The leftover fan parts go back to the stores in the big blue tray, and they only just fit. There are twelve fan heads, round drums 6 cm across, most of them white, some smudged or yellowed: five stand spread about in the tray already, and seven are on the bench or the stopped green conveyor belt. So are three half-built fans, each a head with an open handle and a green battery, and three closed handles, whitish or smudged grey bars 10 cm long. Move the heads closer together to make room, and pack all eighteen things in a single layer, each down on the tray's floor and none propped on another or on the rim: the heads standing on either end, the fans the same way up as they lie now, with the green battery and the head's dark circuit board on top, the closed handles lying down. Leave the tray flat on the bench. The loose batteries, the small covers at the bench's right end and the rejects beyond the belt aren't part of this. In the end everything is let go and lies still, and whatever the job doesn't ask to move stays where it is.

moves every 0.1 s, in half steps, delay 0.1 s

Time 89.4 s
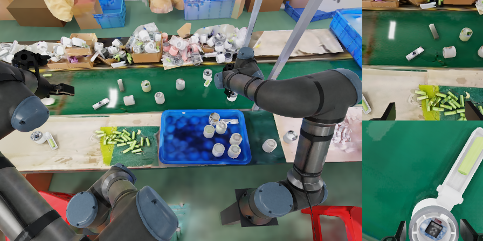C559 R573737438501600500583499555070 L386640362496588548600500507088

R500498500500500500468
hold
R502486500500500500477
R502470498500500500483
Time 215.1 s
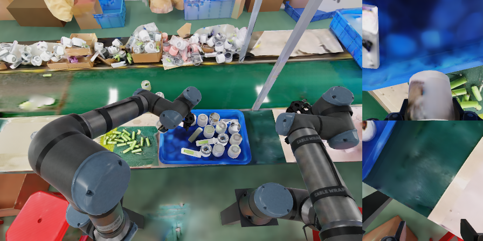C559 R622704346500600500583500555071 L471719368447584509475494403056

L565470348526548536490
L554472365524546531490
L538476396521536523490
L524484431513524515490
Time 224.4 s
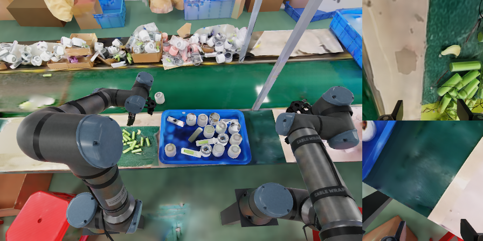C559 R622704346500600500583500555071 L414729388460590482512486402071

L249502539508452470500
L298500526507462476500
L269498514512458475500
L248496499514456475500
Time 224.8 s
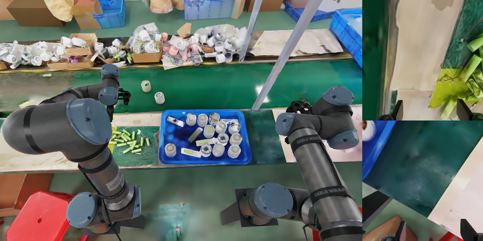C559 R622704346500600500583500555071 L388729392474594478528486405071

L296496496513464481500
L269492480515462479500
L256490461519460481500
L304492464515468485500
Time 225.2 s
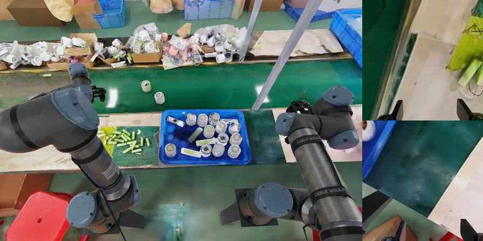C559 R622704346500600500583500555071 L361729391486597481542488410071

L285490447519466485500
L278488433521466487500
L265486416523464487500
L314488429519472491500
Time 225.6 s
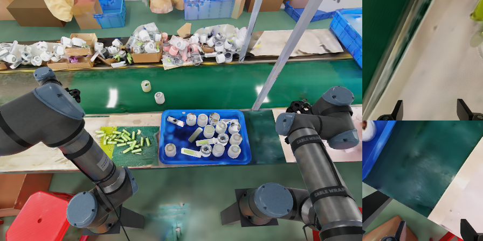C559 R622704346500600500583500555071 L334728384495599487554492416071

L321488419518472493500
L333486414516474495500
L337486410516474497500
L351486411516476497500
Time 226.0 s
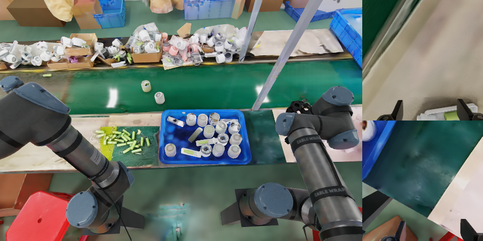C559 R622704346500600500583500555071 L313726374499600494563496422071

L374488422514480499500
L407490440510484499500
L440494460508490500500
L463496478504494500500
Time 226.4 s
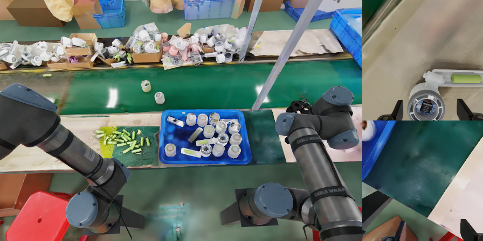C559 R622704346500600500583500555071 L299725366500600499569499428071

L481496489
L490498495
L494498498
L496498500
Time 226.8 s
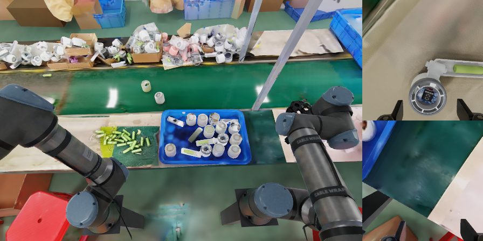C559 R622704346500600500583500555071 L297725364500600500570500428071

L496498500
hold
hold
hold
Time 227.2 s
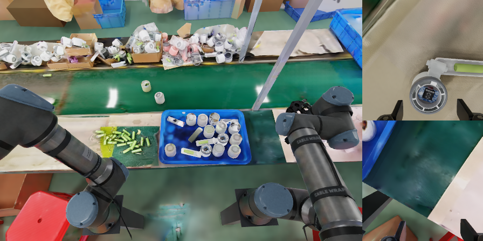C559 R622704346500600500583500555071 L297725364500600500570500429071

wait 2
L502524500
L502566500
L502588500
L504578500
L502556500
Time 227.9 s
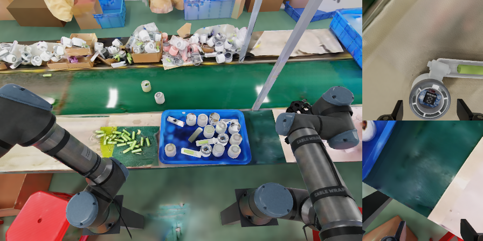C559 R622704346500600500583500555071 L296731364500600500570500429071

L502534500
L502518500
L502510500
L502504500
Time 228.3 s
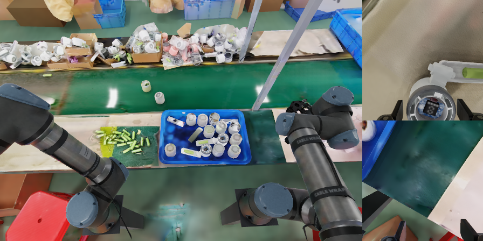C559 R622704346500600500583500555071 L296735364500600500570500429071

L502502500
hold
hold
L502498500500500500468
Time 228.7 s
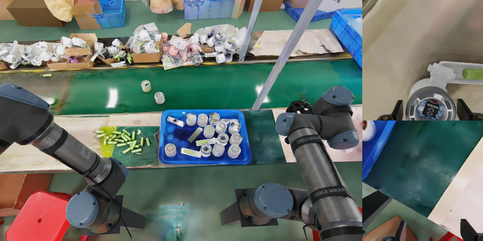C559 R622704346500600500583500555071 L297736364500600500570500429071

L500498500500500500468
L500498500500500500468
hold
L500486500500500500481
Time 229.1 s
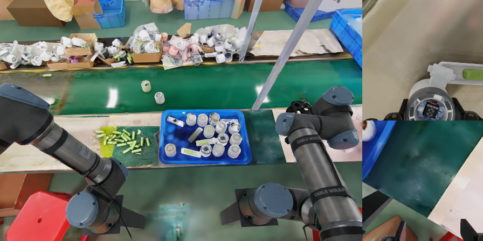C559 R622704346500600500583500555071 L297736364500600500570500429057

L500474500500500500482
L500462500500500500482
L498452500
L498448500
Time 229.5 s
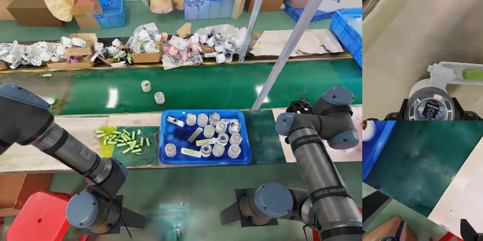C559 R622704346500600500583500555071 L297733364500600500570499429057

L496448500
L496446502
L496456502
L496468502
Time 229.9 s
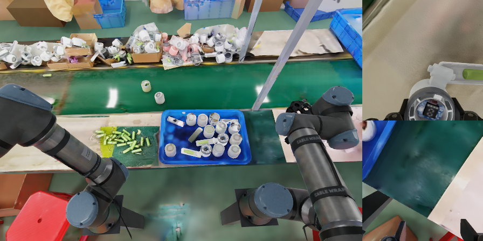C559 R622704346500600500583500555071 L297727364501600500570499429057

L498480502
L498488500
L498492500
L498494500
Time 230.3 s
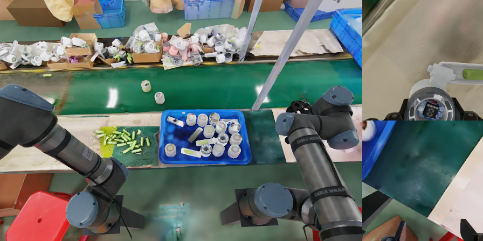C559 R622704346500600500583500555071 L297725364500600500570499429057

hold
hold
hold
hold
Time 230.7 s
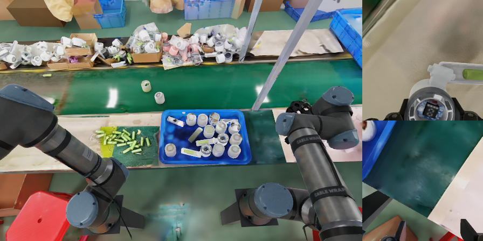C559 R622704346500600500583500555071 L297724364500600500570500429057

hold
L506502506
L527500524
L557498549
L599496582
L646494609
L694490632
L742488645
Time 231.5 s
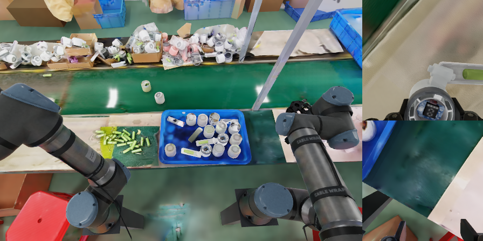C559 R622704346500600500583500555071 L309724375500600500570500429057

L700490614
L734490612
L768490606500498500490
L722492579
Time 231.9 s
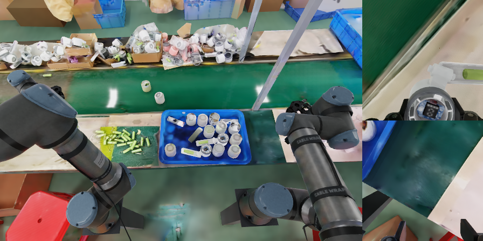C559 R622704346500600500583500555071 L336722390500600500570500429057

L764490574
L697494548
L746492543
L793490528
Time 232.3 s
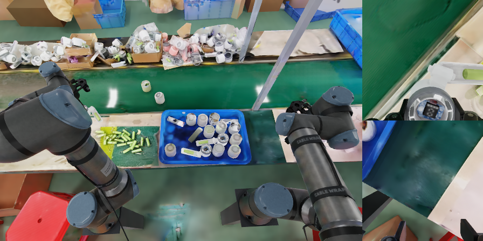C559 R622704346500600500583500555071 L364721399500600500571500429057

L745492517
L787490499500498498490
L711494491
L750492471
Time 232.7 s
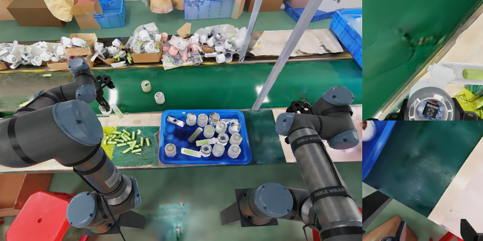C559 R622704346500600500583500555071 L396719401500600500571500429057

L782492445
L732494448
L755494423
L760494399498498500490
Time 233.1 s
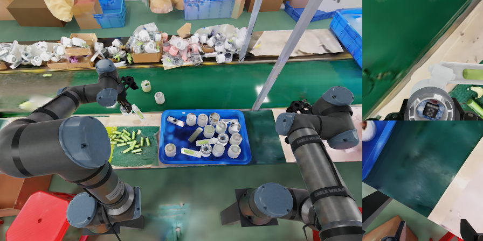C559 R622704346500600500583500555071 L425718397500600501571500430057

L705496414
L713496393
L706496378
L707496362
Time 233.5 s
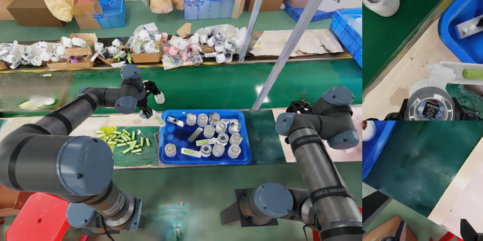C559 R622704346500600500583500555071 L452717386500600500572500430057

L693496355
L667496362
L633498380
L594498407
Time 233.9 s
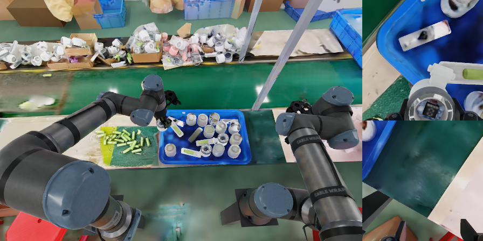C559 R622704346500600500583500555071 L475717369500600500572500430057

L560500437
L532502462
L517502479
L507502488
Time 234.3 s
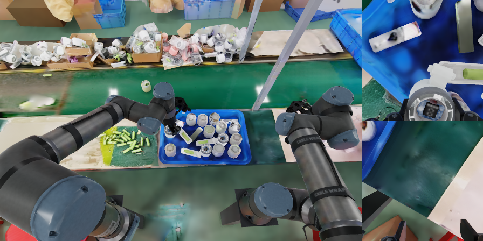C559 R622704346500600500583500555071 L482716363500600500572500430057

L502502494
L500502496
L500502496
hold
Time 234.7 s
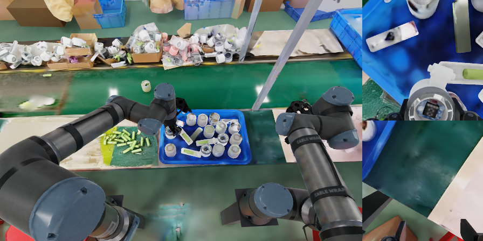C559 R622704346500600500583500555071 L482717362500600500572500430057

hold
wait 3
L500512502
L500524502
L500534502
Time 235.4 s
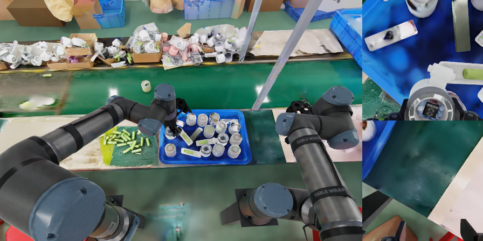C559 R622704346500600500583500555071 L482717362500600500572500430057

L500542502
L500544502
L500542502
L500538502
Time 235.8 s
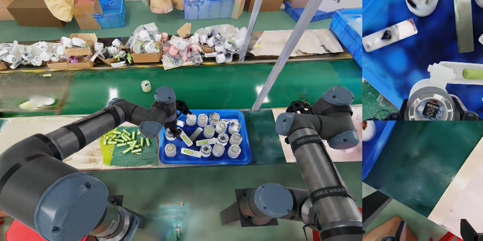C559 R622704346500600500583500555071 L482722362500600500572500430057

L500536502
L500532502
L500530500
L500528500
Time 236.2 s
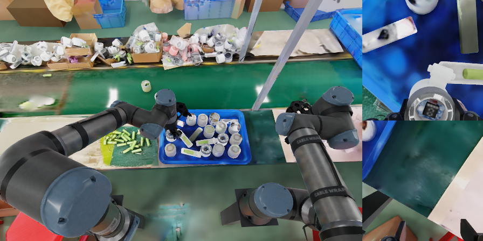C559 R622704346500600500583500555071 L482726362500600500572500430057

L500526500
L500524500
L500522502
L500520502
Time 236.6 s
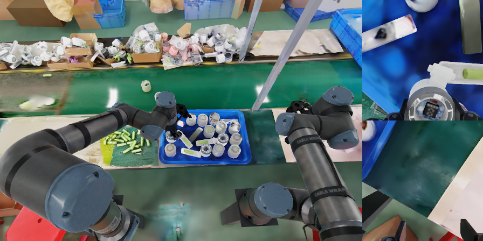C559 R622704346500600500583500555071 L482728362500600500572500430057

L500518502
L500516500
L500514500
L500514500
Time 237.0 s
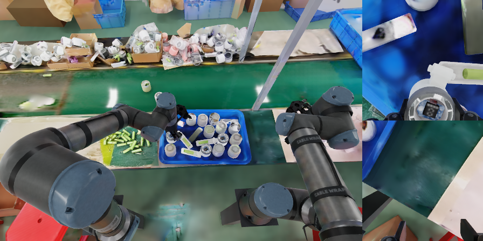C559 R622704346500600500583500555071 L482730362500600500572500430057

L500512500
L500512500
L500512500
L500512500
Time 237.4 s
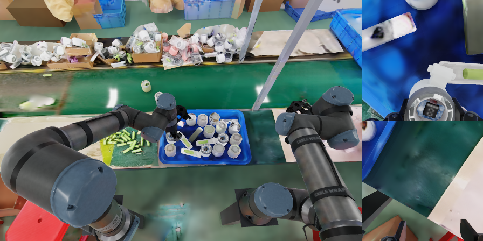C559 R622704346500600500583500555071 L482731362500600500572500430057

L500512500
L500510500
L500510500
L500510502
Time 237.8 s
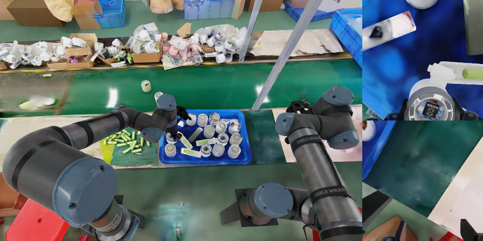C559 R622704346500600500583500555071 L482733362500600500572500430057

L500510502
L500510502
L500508500
L500506500
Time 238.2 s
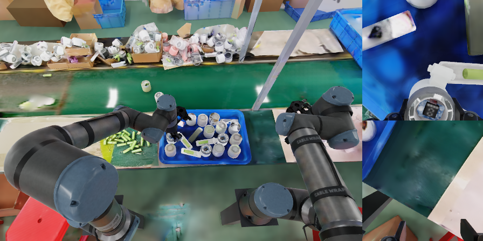C559 R622704346500600500583500555071 L482733362500600500572500430057

L500506500
L500504500
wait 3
L500500500500498500514
L500500500500498500514
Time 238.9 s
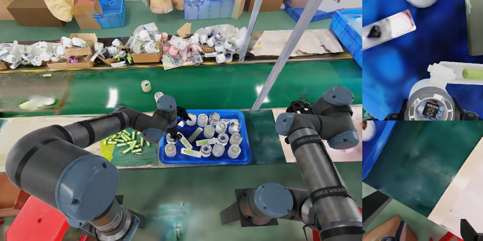C559 R622704346500600500583500555071 L482734362500600500572500430057

L500488500500498500514
L500476500500500500514
L500464500500500500510
L500452502
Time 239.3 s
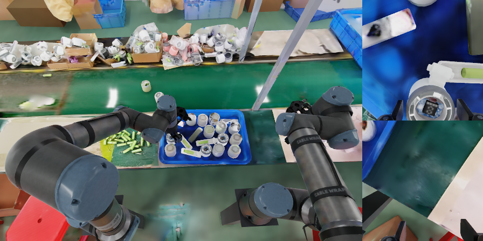C559 R622704346500600500583500555071 L482733362500600499572500431071

L500452502
L500462502
L500474502
L500484502
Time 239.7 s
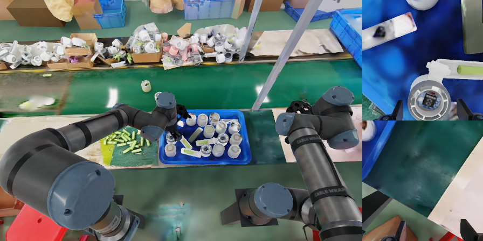C559 R622704346500600500583500555071 L482728362500600499572500431071

L500490504
L500492504
L502494504
L502494502
